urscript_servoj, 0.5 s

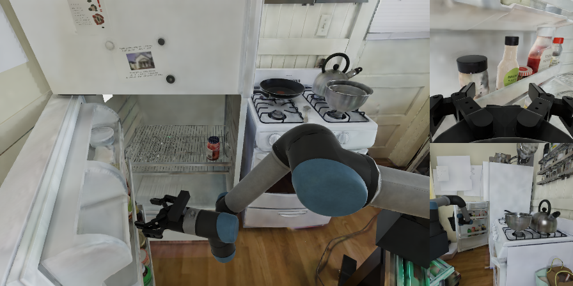R joints -153 -10 70 -230 -100 2, 739 474 -39, 95 28 -16, 28 -96 0, 82. Camera 316 696 553, 45 -67 -59, -83 -56 0
servoj([-2.6750, -0.1814, 1.2232, -4.0147, -1.7474, 0.0347])
rq_move(8)

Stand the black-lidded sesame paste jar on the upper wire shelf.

servoj([-2.6414, -0.1676, 1.1559, -3.9577, -1.6623, 0.0189])
